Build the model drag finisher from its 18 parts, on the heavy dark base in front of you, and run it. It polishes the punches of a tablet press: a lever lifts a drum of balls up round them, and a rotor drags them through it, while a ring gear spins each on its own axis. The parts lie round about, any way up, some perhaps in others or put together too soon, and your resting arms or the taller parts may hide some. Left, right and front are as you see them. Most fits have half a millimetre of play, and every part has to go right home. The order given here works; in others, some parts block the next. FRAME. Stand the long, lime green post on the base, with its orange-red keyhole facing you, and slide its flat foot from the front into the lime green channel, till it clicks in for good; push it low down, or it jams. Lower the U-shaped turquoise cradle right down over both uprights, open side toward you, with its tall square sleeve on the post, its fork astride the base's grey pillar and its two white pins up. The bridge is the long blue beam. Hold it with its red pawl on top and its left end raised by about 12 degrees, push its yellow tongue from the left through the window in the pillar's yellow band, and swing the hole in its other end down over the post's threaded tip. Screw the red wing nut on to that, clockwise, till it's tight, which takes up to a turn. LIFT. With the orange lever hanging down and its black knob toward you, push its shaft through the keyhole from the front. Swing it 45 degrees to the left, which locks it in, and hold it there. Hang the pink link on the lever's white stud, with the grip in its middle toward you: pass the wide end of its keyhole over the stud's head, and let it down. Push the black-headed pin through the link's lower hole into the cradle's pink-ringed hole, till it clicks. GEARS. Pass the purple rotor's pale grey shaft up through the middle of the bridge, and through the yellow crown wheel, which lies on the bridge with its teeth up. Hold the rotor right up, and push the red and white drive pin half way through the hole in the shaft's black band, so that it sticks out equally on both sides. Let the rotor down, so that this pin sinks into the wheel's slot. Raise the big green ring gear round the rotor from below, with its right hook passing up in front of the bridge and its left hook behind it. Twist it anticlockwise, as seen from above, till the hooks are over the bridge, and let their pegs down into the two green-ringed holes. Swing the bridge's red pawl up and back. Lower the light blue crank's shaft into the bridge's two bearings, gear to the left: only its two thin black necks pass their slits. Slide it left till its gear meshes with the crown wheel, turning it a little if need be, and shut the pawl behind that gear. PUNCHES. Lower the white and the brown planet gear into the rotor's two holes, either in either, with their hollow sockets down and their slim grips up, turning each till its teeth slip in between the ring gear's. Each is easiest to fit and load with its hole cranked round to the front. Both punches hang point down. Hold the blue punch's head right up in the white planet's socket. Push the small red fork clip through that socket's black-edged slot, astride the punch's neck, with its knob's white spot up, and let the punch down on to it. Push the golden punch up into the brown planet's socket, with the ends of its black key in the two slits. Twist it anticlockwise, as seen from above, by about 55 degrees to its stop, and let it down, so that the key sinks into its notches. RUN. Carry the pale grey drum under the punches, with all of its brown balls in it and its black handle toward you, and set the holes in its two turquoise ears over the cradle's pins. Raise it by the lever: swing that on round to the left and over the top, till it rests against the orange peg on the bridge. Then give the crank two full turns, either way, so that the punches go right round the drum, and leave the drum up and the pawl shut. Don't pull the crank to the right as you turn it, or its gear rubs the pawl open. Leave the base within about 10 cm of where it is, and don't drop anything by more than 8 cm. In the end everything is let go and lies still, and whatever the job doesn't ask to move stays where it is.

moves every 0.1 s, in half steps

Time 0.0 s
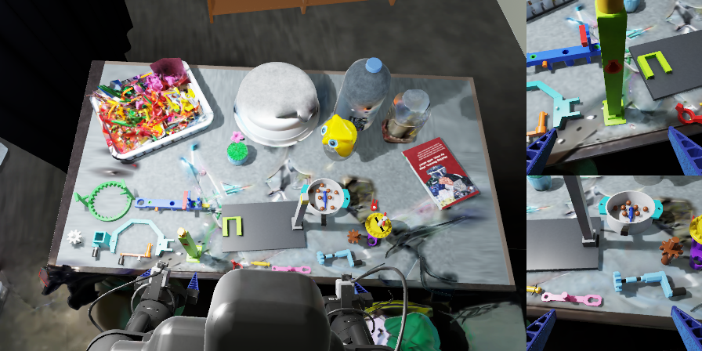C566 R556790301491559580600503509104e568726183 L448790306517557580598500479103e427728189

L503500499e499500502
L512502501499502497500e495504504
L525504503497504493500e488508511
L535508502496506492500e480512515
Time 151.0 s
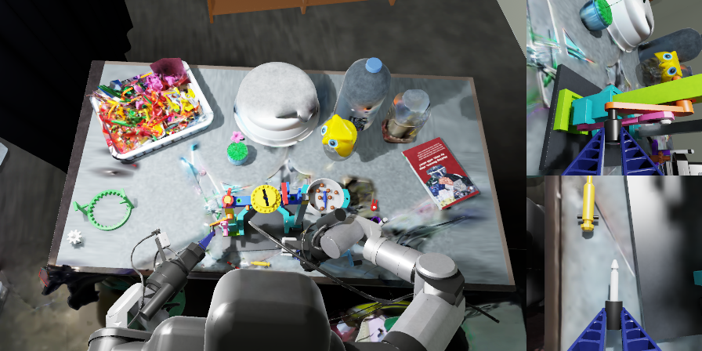C566 R533824325458591501501499600015e596718285 L469801336548532582550413504016e407744228

R497492501
R498496503
hold
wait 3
R482496502493512507490
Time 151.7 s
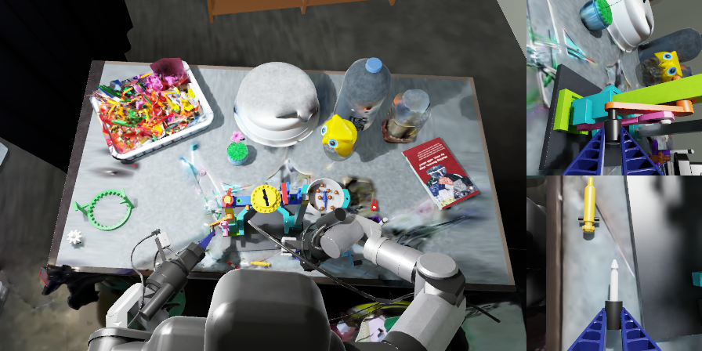C566 R532823325457590501502500600015e596718285 L469801336548532582550413504016e407744228

R466496501487524515490
R461496500485528519490
R462498498485528519490
R460498502485530519490
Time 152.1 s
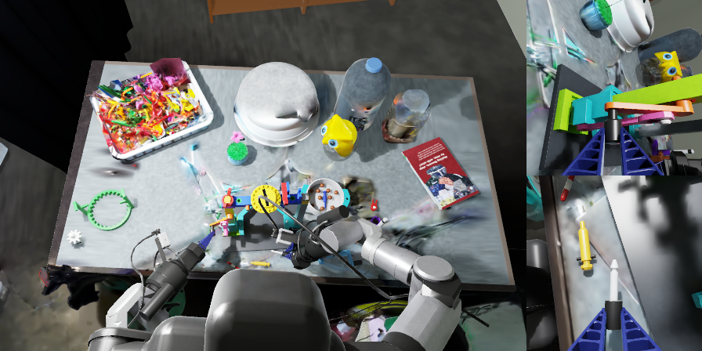C566 R524822325446584501521512597015e594721284 L469801336548532582550413504016e407744228

R461498500485530519490
R462498503485528519490
R460498502485528519490
R460498502485530519490
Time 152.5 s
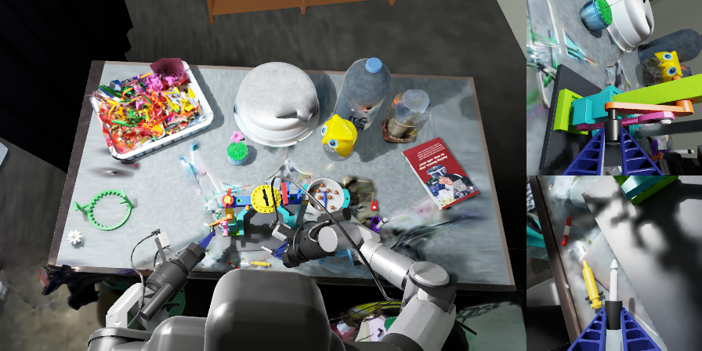C566 R515821325435576505538527589015e592726282 L469801336548532582550413504016e407744228

R462498498485528519490
R464496499485528519490
R463496501485530519490
R460498502485528519490
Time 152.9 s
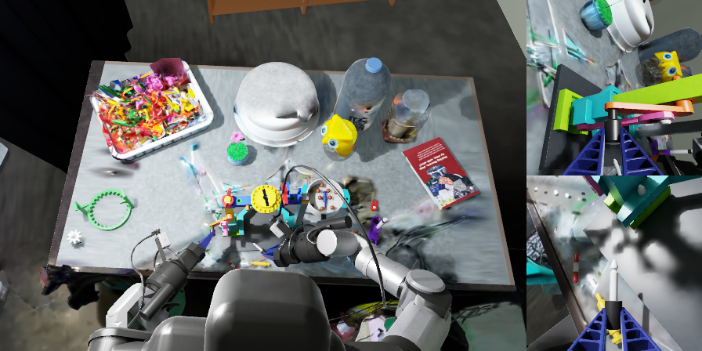C566 R507820325427568511550542576015e591731278 L469801336548532582550413504016e407744228

R460498499483528517490e487534474
R463498501483530517490e486532471
R461496500485528519490
R461498500485528519490
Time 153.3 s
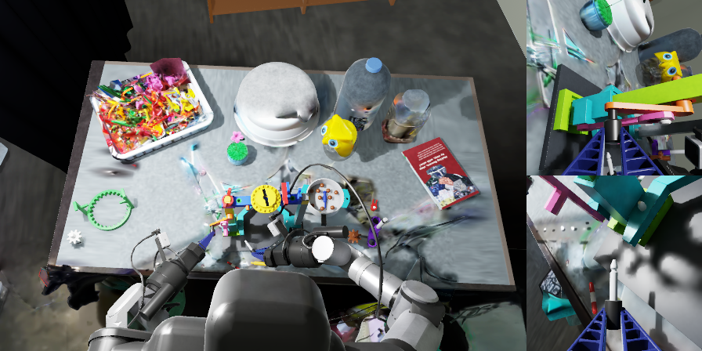C566 R499820326422559519557557559015e588737273 L469801336548532582550413504016e407744228

R461498500485528519490
R462498498485528519490
R464498499485530519490
R462498498485530519490
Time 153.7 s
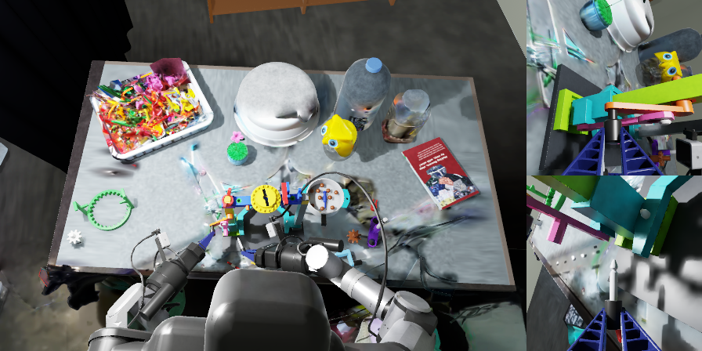C566 R491819326420551530559570539015e585742268 L469801336548532582550413504016e407744228

R461496497485528519490
R477498499490516510490
R481500499492514509490
R477498501492518512490
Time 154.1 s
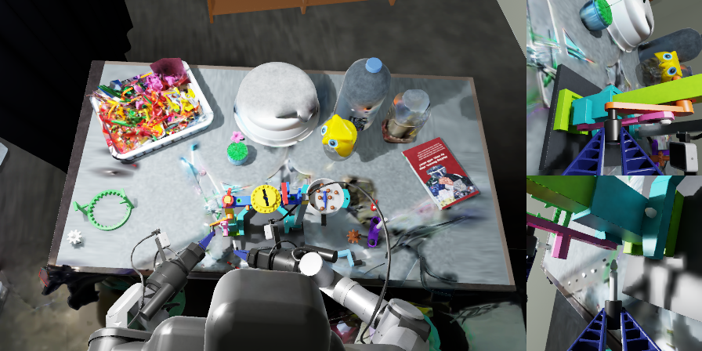C566 R485818326420546537557578526015e581745264 L469801336548532582550413504016e407744228

R473500496489516512490
R488502499493510507490
R492500502497508505490
R492500502497510505490
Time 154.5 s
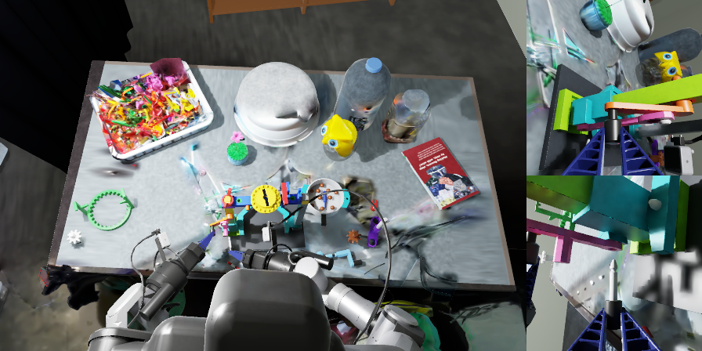C566 R482818326420544542554582518015e579748261 L469801336548532582550413504016e407744228

R488500499495510507490
R488500499494508505490
R491500499494508505490
R491500499497506505490e490508486
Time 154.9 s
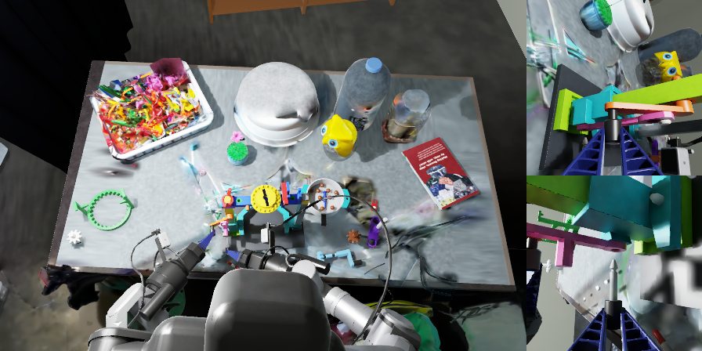C566 R479818326421542545552585512015e577749259 L469801336548532582550413504016e407744228

R494502498498506503490
R496502499496506502490
hold
R497498498
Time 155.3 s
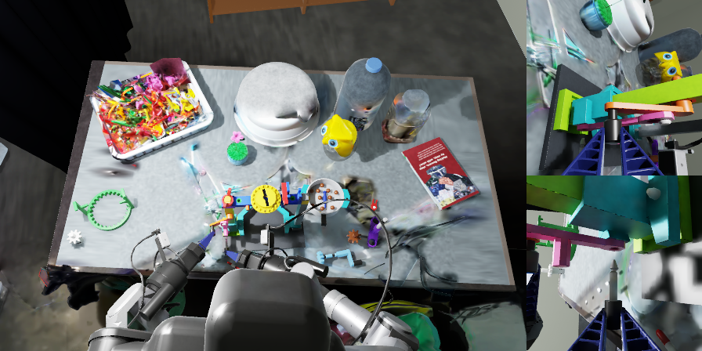C566 R479818326422542546551586509015e576750258 L469801336548532582550413504016e407744228

hold
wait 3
R502500504
R502500508
R502500511
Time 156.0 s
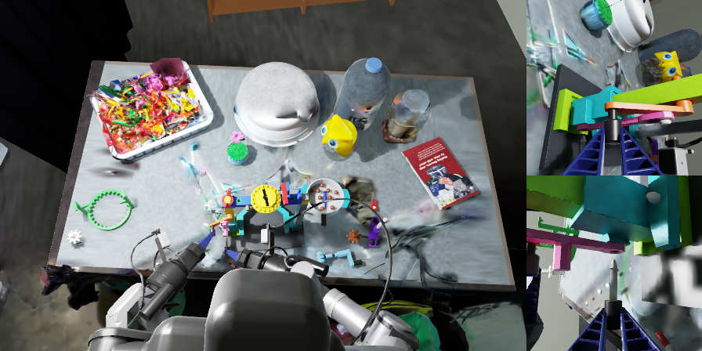C566 R479818327422542546551586509015e575750259 L469801336548532582550413504016e407744228

R499500512500502500490
R499500512
R499500512
R499500512
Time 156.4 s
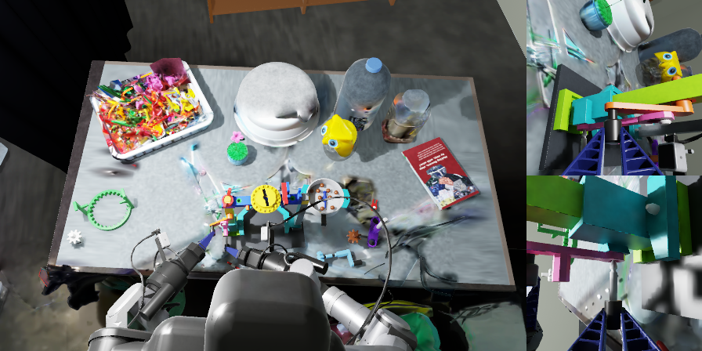C566 R479818329422542547551586508014e575750260 L469801336548532582550413504016e407744228

R498500511
R499500512
R499498512
R499498512
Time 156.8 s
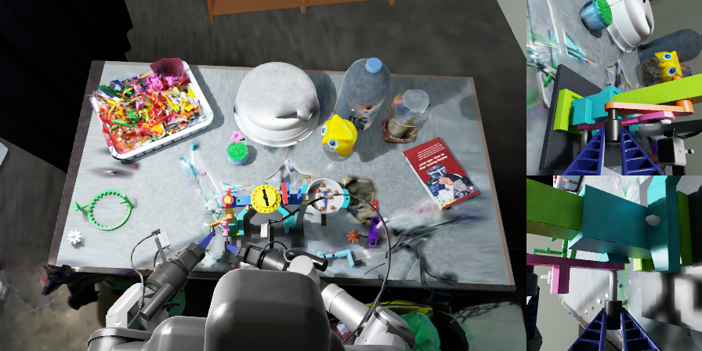C566 R479818331422542547551586508014e573750261 L469801336548532582550413504016e407744228

R498500511
R499500509
R499500504
hold
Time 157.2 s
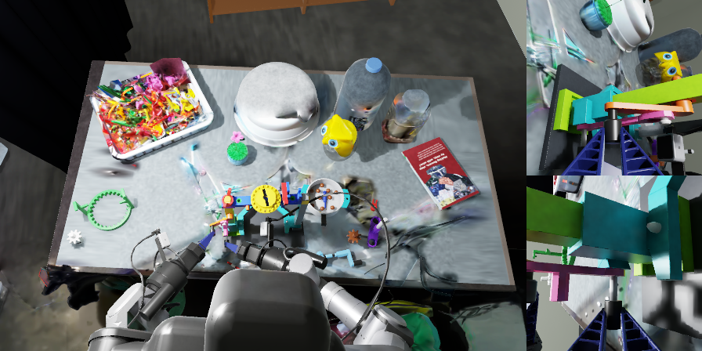C566 R478818332422542547551586508014e573750262 L469801336548532582550413504016e407744228

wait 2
R500500507
R500500514
R501498513
R499500512
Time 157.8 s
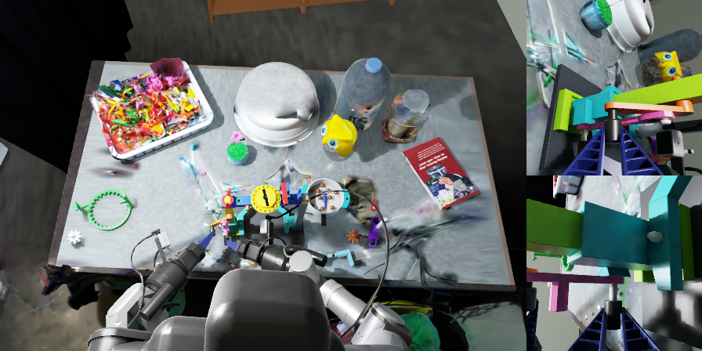C566 R478818334422542547551586508014e571750263 L469801336548532582550413504016e407744228

R499500512
R500500510
R500500510
R499500512
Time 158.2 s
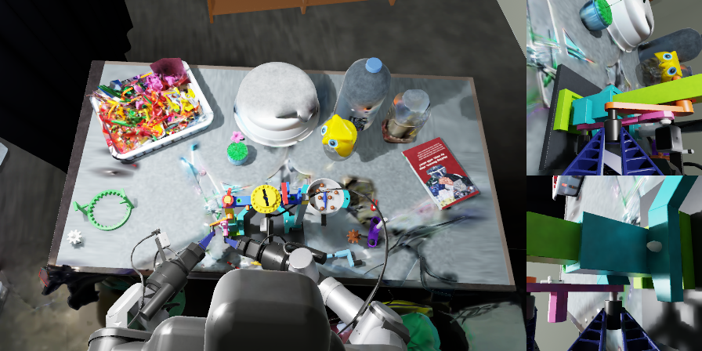C566 R478818336422542547551586508014e570750264 L469801336548532582550413504016e407744228

R501498513
R501498513
R502498508
R501500506
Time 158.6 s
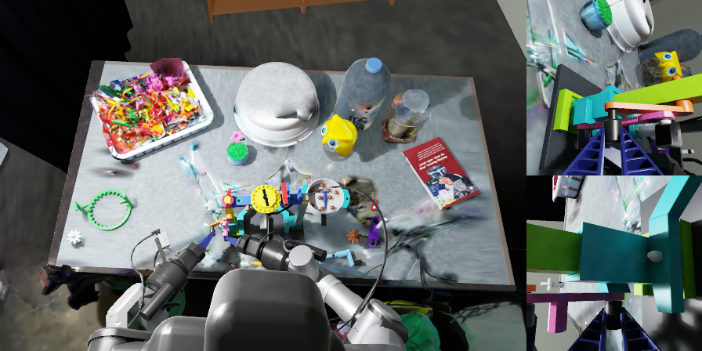C566 R478818338422542547551586508014e569749265 L469801336548532582550413504016e407744228

hold
hold
hold
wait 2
R501498503500500500514
